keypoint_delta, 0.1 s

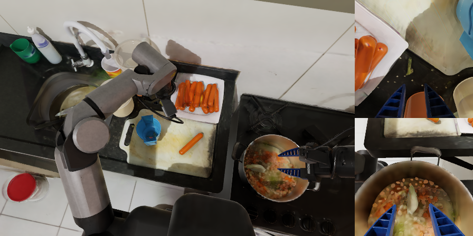R 365 756 129, -63 76 12, 19 0 98, 43. L -70 782 384, -3 100 7, -87 1 -50, 24. Camera 1026, 0 93 36, 100 0 0

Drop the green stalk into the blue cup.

R500500500499500495501500504 L504539518492499507506500497
